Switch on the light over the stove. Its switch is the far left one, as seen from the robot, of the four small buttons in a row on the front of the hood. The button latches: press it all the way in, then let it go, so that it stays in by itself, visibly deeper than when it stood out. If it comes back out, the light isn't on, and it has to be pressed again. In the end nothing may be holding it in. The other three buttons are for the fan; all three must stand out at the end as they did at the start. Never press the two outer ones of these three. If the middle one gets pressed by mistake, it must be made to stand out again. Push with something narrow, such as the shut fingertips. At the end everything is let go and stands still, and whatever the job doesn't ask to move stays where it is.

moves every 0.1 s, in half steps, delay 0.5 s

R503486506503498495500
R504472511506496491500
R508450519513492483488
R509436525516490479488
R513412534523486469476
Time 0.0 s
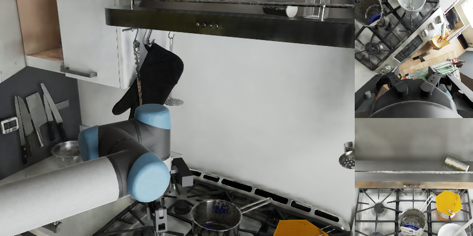C522 R489642421499600498526498403085

R516396540526484465487
R516386544529482460476
R516386544529482462487
R515388544529482462476
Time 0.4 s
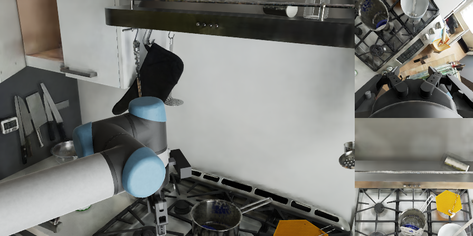C522 R491636423506600503529501404079

R515388544529482462487
R514388542529482460476
R514386542527482460487
R514386542527482462476
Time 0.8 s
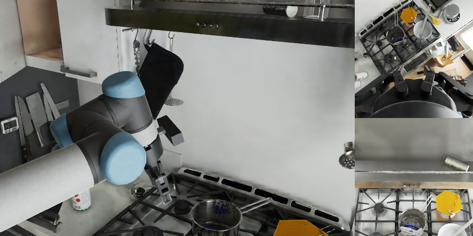C522 R494617430527594521539509408055

R515386544527482462487
R515388544529482462476
R514386542529482460487
R516388542527482462488
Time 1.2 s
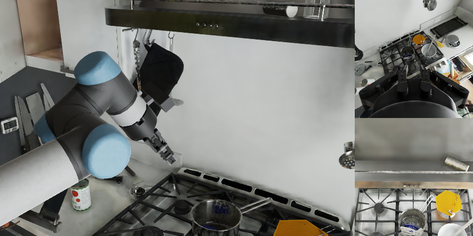C522 R497597438545579541552514416031

R516388542527482462500
R516388544527482462500
R516388542527482462500
R515400538524484467499
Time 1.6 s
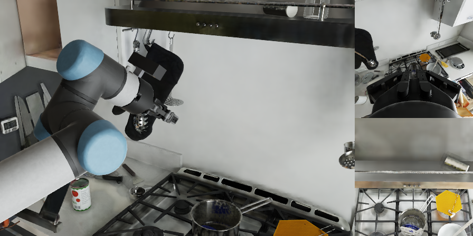C522 R500576446557557559564514425007

R515410534523486469499
R512428528520490476499
R511438524516492479499
R509456517511494486499
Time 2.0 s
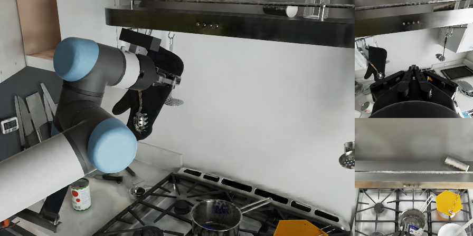C522 R503554454560530574576509435001

R507468515508494488499
R503486507503496495499
R503496504
hold
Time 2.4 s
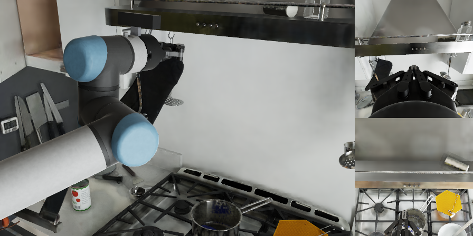C522 R505538460557508582582503443001

hold
hold
hold
R505494507
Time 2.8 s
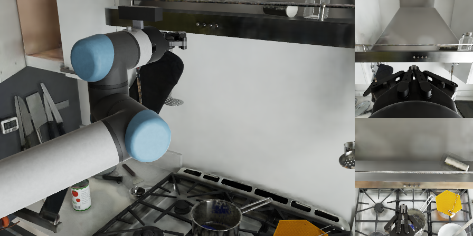C522 R506532462555500584584500445001

R509488513
R517480523
R520478531
R523478536
R523482536
R521490533
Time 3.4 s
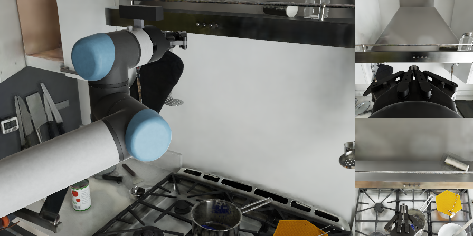C522 R506532463555500584584500445001

R520496531
R515500526
R512500522
R507500515
